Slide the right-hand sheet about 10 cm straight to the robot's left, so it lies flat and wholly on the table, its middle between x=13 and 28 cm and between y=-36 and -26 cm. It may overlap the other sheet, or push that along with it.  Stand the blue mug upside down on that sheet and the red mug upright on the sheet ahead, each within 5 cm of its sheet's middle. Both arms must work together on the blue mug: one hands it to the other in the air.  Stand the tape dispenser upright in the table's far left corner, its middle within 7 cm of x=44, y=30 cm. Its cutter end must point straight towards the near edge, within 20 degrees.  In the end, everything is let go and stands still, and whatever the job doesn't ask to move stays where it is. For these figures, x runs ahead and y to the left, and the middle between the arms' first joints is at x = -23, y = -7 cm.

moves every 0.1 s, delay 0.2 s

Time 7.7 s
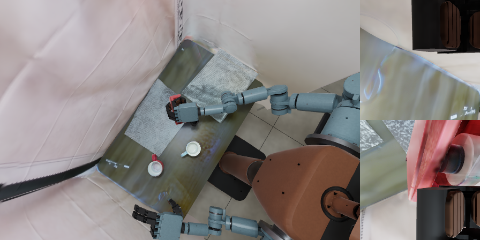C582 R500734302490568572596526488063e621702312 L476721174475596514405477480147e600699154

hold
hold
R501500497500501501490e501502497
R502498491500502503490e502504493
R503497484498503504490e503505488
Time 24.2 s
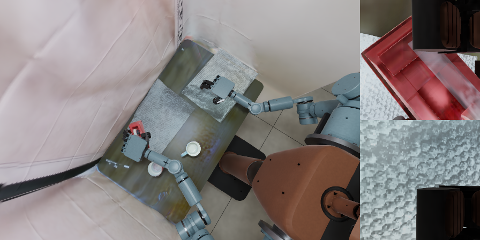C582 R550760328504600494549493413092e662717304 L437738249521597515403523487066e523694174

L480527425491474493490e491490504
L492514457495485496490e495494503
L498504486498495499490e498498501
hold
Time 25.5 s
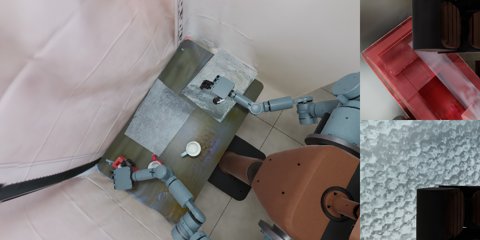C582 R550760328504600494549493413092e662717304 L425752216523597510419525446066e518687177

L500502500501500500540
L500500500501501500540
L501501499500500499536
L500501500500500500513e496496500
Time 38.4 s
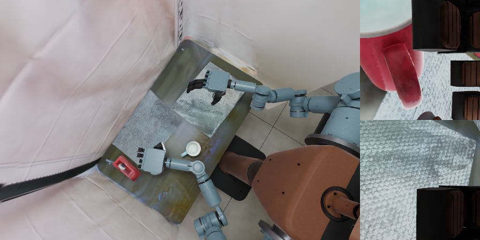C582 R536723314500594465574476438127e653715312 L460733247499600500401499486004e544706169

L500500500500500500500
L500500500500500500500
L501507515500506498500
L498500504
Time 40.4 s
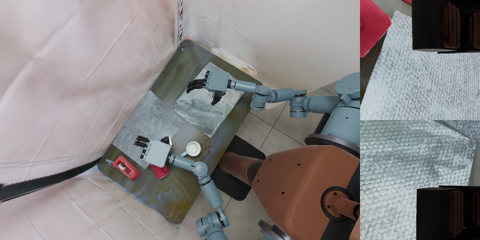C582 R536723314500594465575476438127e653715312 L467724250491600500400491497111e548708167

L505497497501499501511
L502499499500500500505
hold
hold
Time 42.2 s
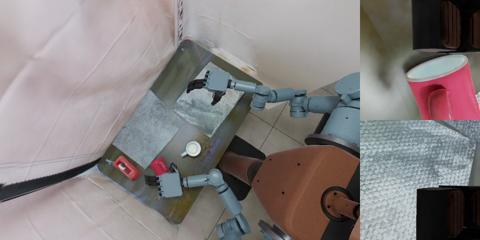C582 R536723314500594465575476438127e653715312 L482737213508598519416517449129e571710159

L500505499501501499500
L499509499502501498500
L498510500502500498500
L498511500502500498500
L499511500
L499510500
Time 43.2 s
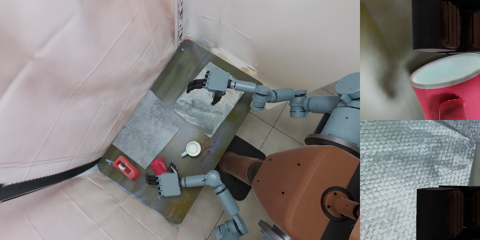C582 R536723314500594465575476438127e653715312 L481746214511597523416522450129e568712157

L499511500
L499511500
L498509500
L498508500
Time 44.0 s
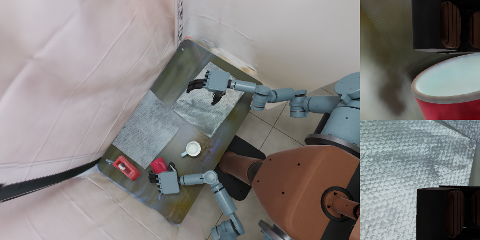C582 R536723314500594465575476438127e653715312 L479753213512597523416522450097e565712157

L500500500500500500460
L500500500500500500460
L500500500500500500460
L500500500500500500460
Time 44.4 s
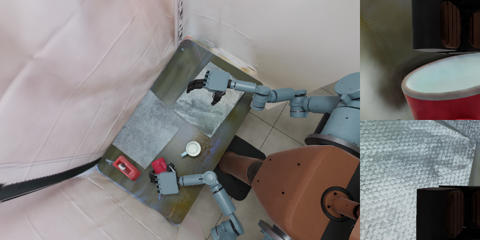C582 R536723314500594465575476438127e653715312 L479753213512597523416522450076e565713156

L500493500
L500486500
L496477505502502500490
L491470510504504499490
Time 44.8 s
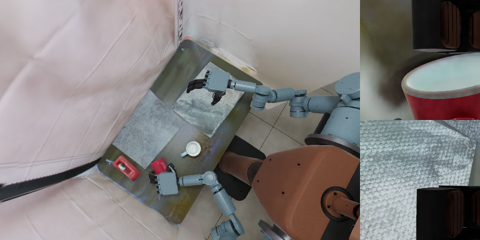C582 R536723314500594465575476438127e653715312 L478750212512597522416522450076e565713157

L486469515507506498490
L482471519509508497490
L485478515507506498490
L490485510505504499490
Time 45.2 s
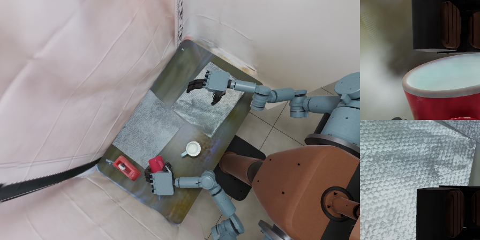C582 R536723314500594465575476438127e653715312 L473738219518594528413529461075e564712159

L495492505503502499490
L499497501
Le495502497
Le495502497
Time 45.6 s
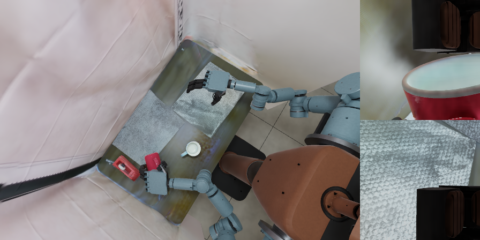C582 R536723314500594465575476438127e653715312 L470734221521592532412532465075e562711160

hold
hold
hold
hold
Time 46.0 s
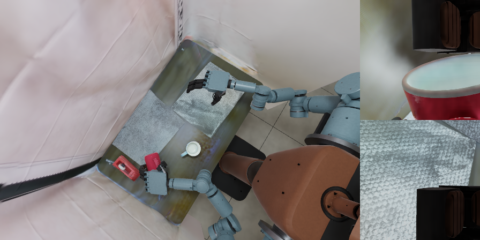C582 R536724314500594465575476438127e653715312 L470734221521592532412532465075e561712160

L499500502499501501490e498500500
L497501506495505502490e496500501
L496501512491510504490e493500502
L494501518488514506490e490500502
L492502521484517508490e487499503
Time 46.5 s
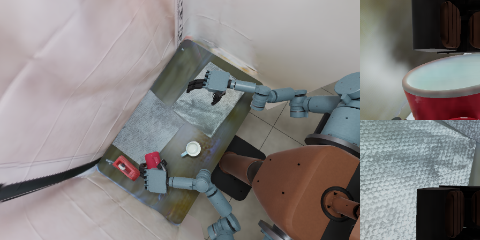C582 R536724314500594465575476438127e653715312 L470734224520595524408527470075e559712161

L491502524481520510490e485499504
L489503526479522512490e483498504
L488503528477524514490e481497505
L488504528475526515490e479496505
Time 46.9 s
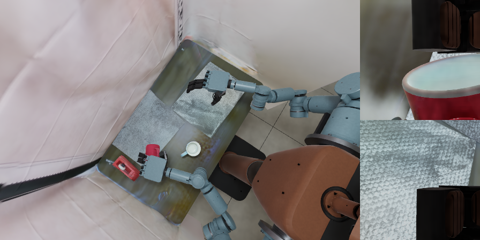C582 R536724314500594465575476438127e653715312 L466735235507599490400507496075e553711162

L488504528474527517490e478495505
L488503527475526518490e478494505
L489504527475526518490e478493506
L490504526476526519490e478492506
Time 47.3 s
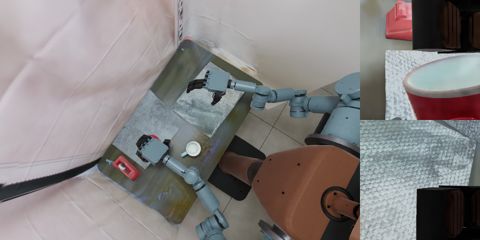C582 R536724314500594465575476438127e653715312 L461737247471585455408489539075e544709164

L491504525478526519490e479492505
L493504523480525518490e479491504
L495504520483524517490e482491504
L497503518485523515490e483491504
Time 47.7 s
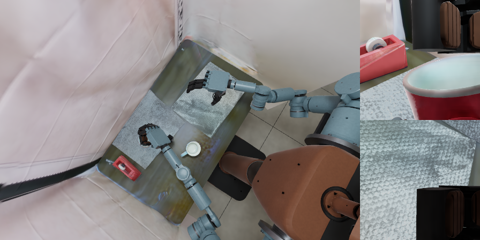C582 R536724314500594465575476438127e653715312 L457739258430552451437487576075e535706166

L500504515487519512490e485492503
L499502512490516512490e487492503
L501502510493514509490e489494502
L501502506495510505490e492495501
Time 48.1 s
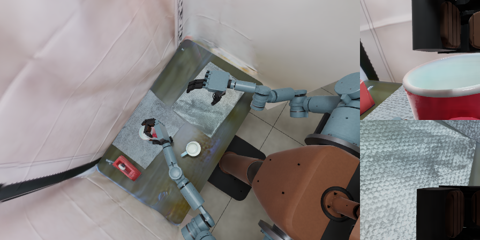C582 R536724314500594465575476438127e653715312 L456741265409527469466494594075e529702168

L500500503497505503490e495497501
Le499499500
hold
hold
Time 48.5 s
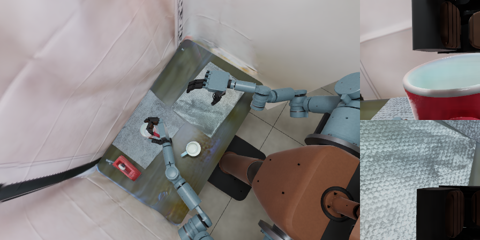C582 R536724314500594465575476438127e653715312 L457741267405521477476497597075e526701168

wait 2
L499501500
L499502500
L500502500
L500503500
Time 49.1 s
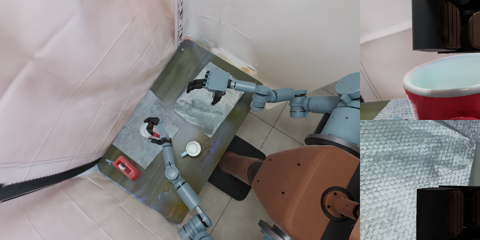C582 R536724314500594465575476438127e653715312 L456742267405520477476497597075e526701168

L500503500
L500503500
L500503500
L500503500
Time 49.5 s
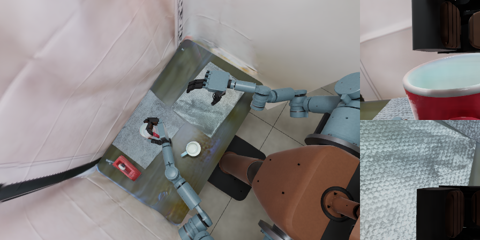C582 R536724314500594465575476438127e653715312 L456743267405520477476497597075e527700169

L500502499
L500501499
L500502500
L500503500
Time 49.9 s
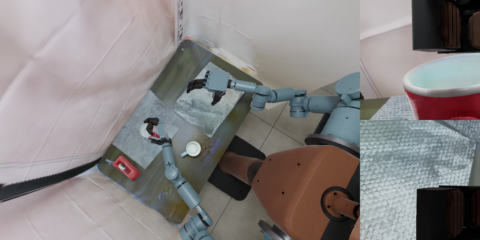C582 R536724314500594465575476438127e653715312 L456743267405521476475497597075e527700169

L500503500
L500502501
L500503500
L500503500
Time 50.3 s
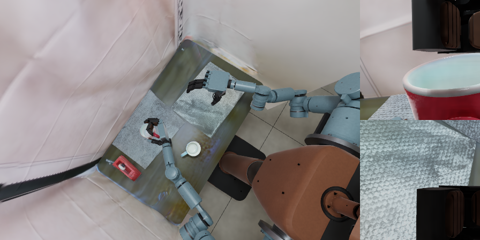C582 R536724314500594465575476438127e653715312 L456744267405520477476497597075e528700170

L500503500
L500503500
L500503500
L500500500
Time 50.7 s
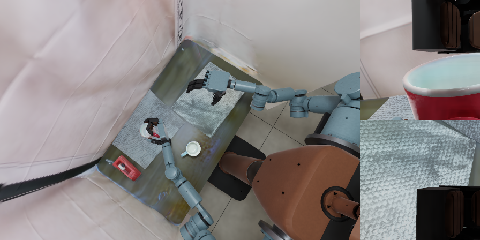C582 R536724314500594465575476438127e653715312 L456745267405519477476497597075e528700170

L500500500
hold
hold
L500501500500500500540
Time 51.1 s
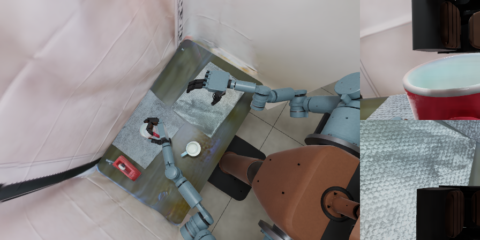C582 R536724314500594465575476438127e653715312 L456745267405520477476497597075e528700171

L500501500500500500540
L500500500500500500540
L500500500500500500519
L500500500500500500509
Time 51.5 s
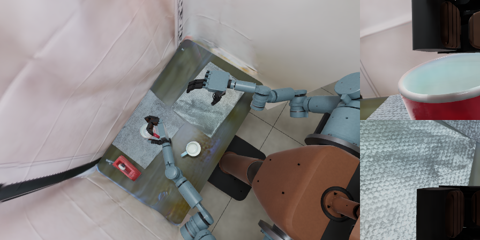C582 R536724314500594465575476438127e653715312 L456745267405520477476497597109e528700171

hold
hold
hold
hold
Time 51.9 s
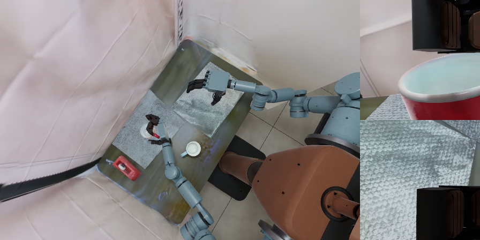C582 R536724314500594465575476438127e653715312 L456745267405520477476497597117e527700169

L503494498
L505488497
L508477494
L512469491
L520464488503498501500
L527460486506496501500
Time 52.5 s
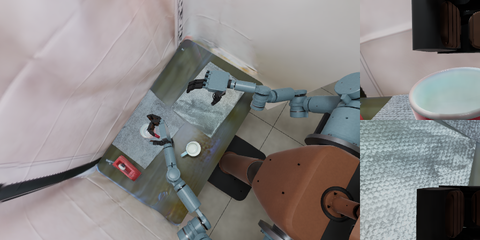C582 R536724314500594465575476438127e653715312 L460736265406523476474497597117e527704162

L532462486507495500506
L536466485508494498506
L538465486510493498506
L541468487511493496500
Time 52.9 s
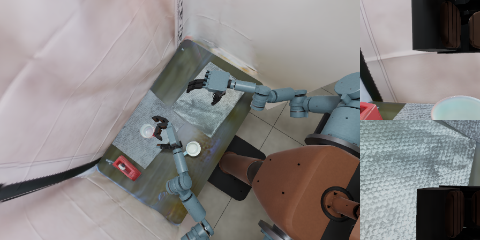C582 R536724314500594465575476438127e653715312 L475720259408527472467487594122e535710156

L535473487509494497505
L531476488508494497500
L523483492506495497500
L516489495504497498500
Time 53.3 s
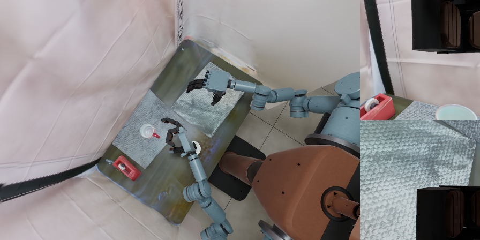C582 R536724314500594465575476438127e653715312 L489707253412535466457476587127e555713156

L509494497
L502499499
hold
hold
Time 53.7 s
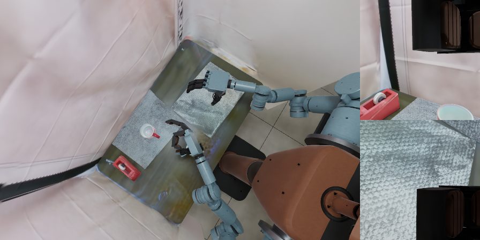C582 R536724314500594465575476438127e653715312 L494705252414537466455474585127e565713156

L508510498503500494500e504502494
L530534491508501479500e516505478
L555556482513500464500e528507461
L570560476514499456500e534503452
L567548475512498459500e532499455
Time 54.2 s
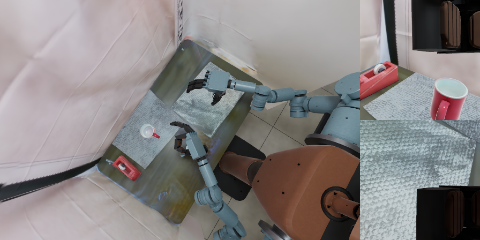C582 R536724314500594465575476438127e653715312 L507717249431567473446478581128e570714149

L545528482508498473500e522497470
L518511492502499490500e509498488
L504503498
hold
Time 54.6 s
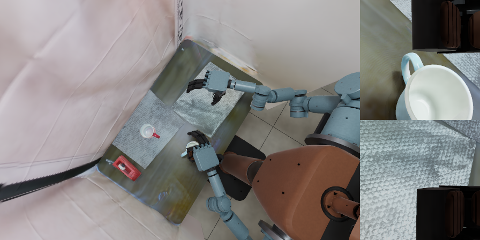C582 R536724314500594465575476438127e653715312 L526731242465592482438492578128e580714136

hold
hold
L498504500
L497508499
L497510499
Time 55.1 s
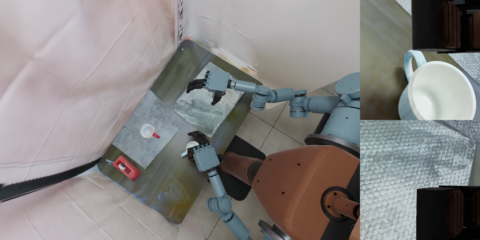C582 R536724314500594465575476438127e653715312 L526731242465592482438491578128e579714135

L497511499
L497511499
L497510499
L497510499
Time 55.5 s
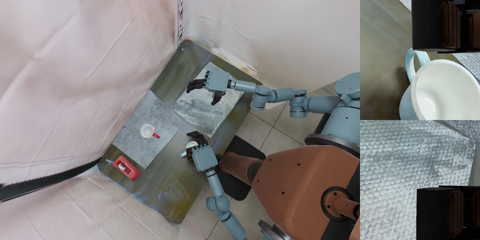C582 R536724314500594465575476438127e653715312 L525736241465592482438491578128e575716132

L497511499e484504491
L497511498e483504491
L496510498
L497510499
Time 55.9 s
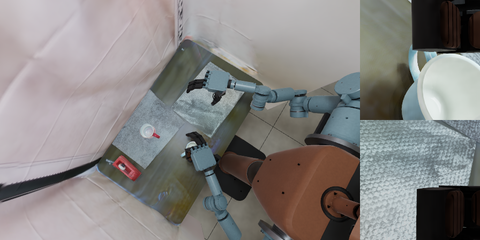C582 R536724314500594465575476438127e653715312 L523740241465592482438491578128e569717129

L497511499
L497509499
L498508499
L497505502500501500473
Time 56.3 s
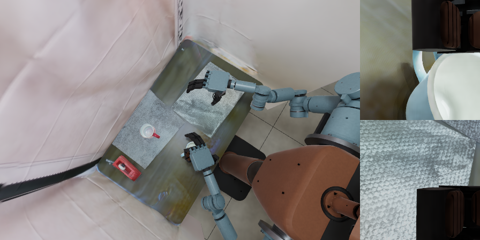C582 R536724314500594465575476438127e653715312 L522744240464592482438491578128e564718127

L495501505500501500473
L496499503500500501460
L499499501500500501460
L500500500500500500460
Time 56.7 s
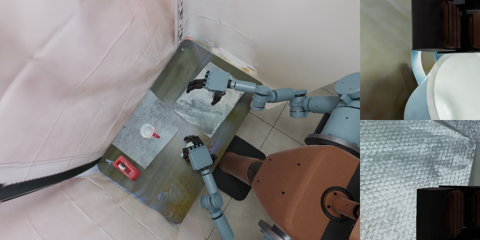C582 R536724314500594465575476438127e653715312 L521746241464592482438491578076e561718127

L500500500500500500460
L500500500500500500460
L500495500
L500488500
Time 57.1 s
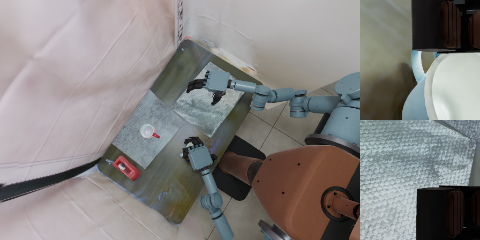C582 R536724314500594465575476438127e653715312 L521746241464592482438491578076e561718127

L501480505503500500490
L500473510505500500490
L499470519509500501490e496500511
L499467527513500503490e479501510
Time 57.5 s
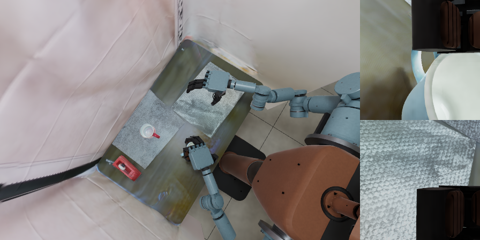C582 R536724314500594465575476438127e653715312 L521738243464592485439489579076e562718130

L500472526512501502490
L500475523511501503490
L499483517508500502490
L501489512505501501490
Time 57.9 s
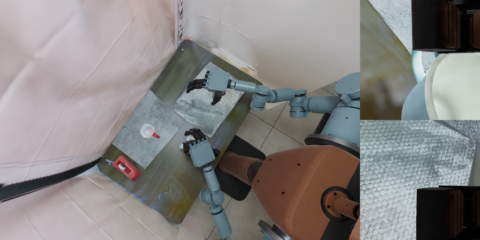C582 R536724314500594465575476438128e653715312 L520725254460592502439472574076e555718134

L500494506
L500498502
hold
hold
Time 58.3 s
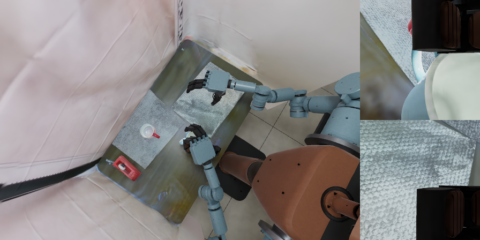C582 R536724314500594465575476438128e653715312 L520722258460591507440468573076e550718136

hold
L501497503502499496490e503500504
L503491513509495483490e509499513
L505485523517491469490e517497524
L505482529521489459490e522495532
L502480531523486453490e525491538
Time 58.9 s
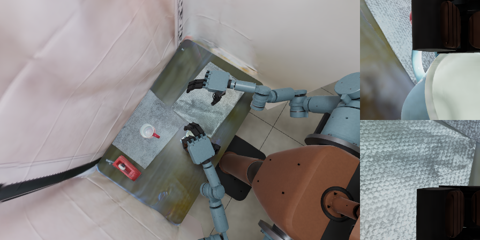C582 R536724314500594465575476438128e653715312 L522719263483597518428475564076e553717142

L500482530522485452490e526487538
L500487525519486457490e524485534
L501494518514488467490e518487525
L501497511508492479490e511491516
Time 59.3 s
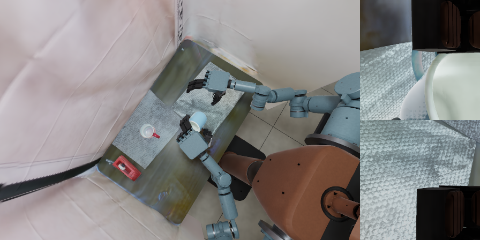C582 R536724314500594465575476438128e653715312 L521711275538576552411515543075e562713155

L502499504503498493490e504497505
hold
hold
hold
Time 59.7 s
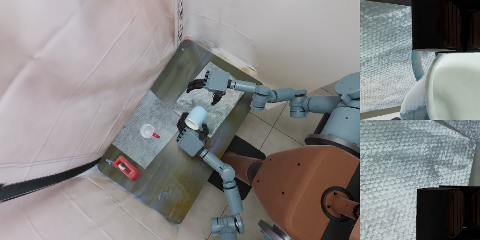C582 R536724314500594465575476438128e653715312 L521710278547564561412528538075e566710161

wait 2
R500499498495502500500e499501498
R500495494481506501500e498502492
R499491491465511502500e496504486
R499487487454514502500e494504482
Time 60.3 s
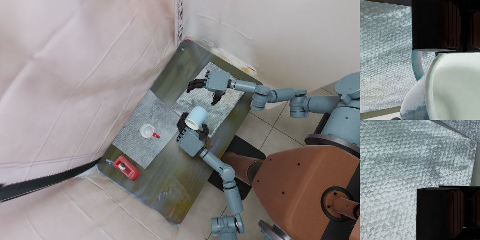C582 R536722313498588453572468438128e652715311 L521711278547564561412528538075e566710161

R499483486448515501500e494504478
R500481487448515501500e493504477
R500482488452513501500e495503478
R501487491462509500500e496502482
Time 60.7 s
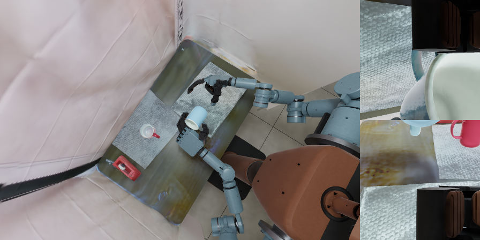C582 R535715308480530407561429464128e650717303 L521711278547564561412528538075e566710161

R501492495477505500500e497501489
R500497499492502500500e499500496
hold
hold
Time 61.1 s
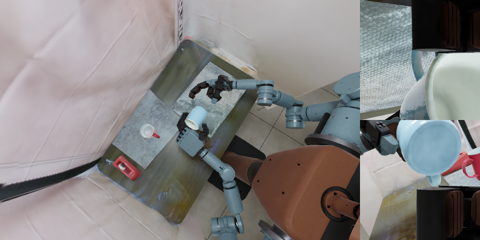C582 R536712305471494404558419487128e649717297 L521711278547564561412528538075e566710161

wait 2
R492501483501498499500e493499492
R477502452502495498500e479495479
R475499446501495498500e477494477
R487497472500497499500e487496488
